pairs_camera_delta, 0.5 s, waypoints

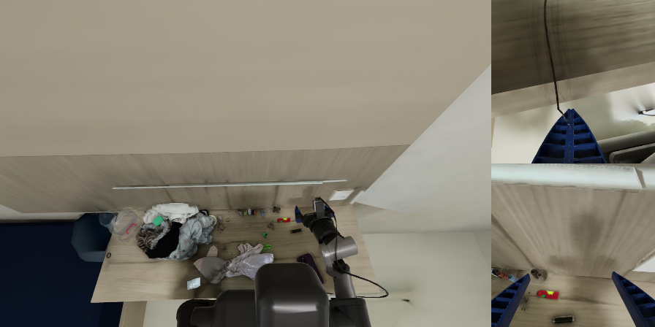R 288 199 1156, -12 -40 91, 99 -14 7, 102. L -123 693 1287, 14 -34 93, 99 14 -10, 0. Camera 1360, -2 -49 -87

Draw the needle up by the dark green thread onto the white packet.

L: position x=-11 y=-2 z=-45 rotation rx=-0.1 ry=-0.1 rz=-0.2 grip=-1
